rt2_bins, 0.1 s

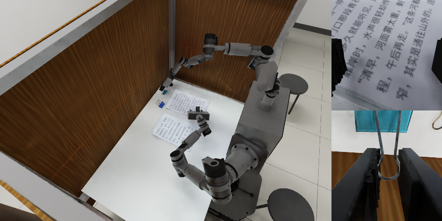R 611 -244 84, 40 30 -87, -26 94 20, 15. L 291 -186 38, 30 -67 -67, -91 -41 0, 72. Camera 93 682 1207, 28 -53 -80, -89 -46 0

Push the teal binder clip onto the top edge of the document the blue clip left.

0 128 128 126 128 128 128 212 129 128 128 128 127 128 0
